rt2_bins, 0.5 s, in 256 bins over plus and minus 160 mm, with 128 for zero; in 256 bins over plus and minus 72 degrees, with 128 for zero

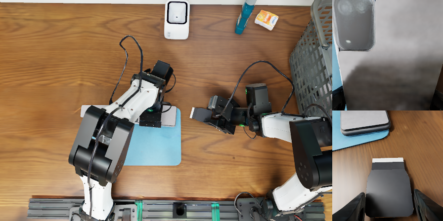R 304 -96 21, 26 75 -61, 94 -33 0, 46. L 322 93 16, -1 1 -100, 99 -14 -1, 76. Camera 41 60 919, 31 -1 -95, -5 -100 0

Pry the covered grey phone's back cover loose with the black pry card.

0 128 126 117 128 128 128 168 128 128 128 128 128 128 93
